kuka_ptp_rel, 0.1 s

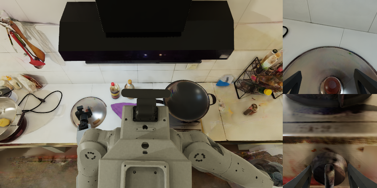R joints 38 -59 38 107 -40 29 -39, 229 -326 76, 89 1 -46, 0 -100 -1, 52. L joints -31 12 20 -102 22 9 -1, 407 506 150, 88 29 -38, 32 -95 0, 75. Camera -155 4 1459, 48 2 -88, 3 -100 -1

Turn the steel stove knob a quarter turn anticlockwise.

R: PTP_REL {A1 -0.45, A2 -0.20, A3 0.62, A4 0.00, A5 6.65, A6 -5.16, A7 -3.75}
R: GRIP(45.3)
L: GRIP(76.7)
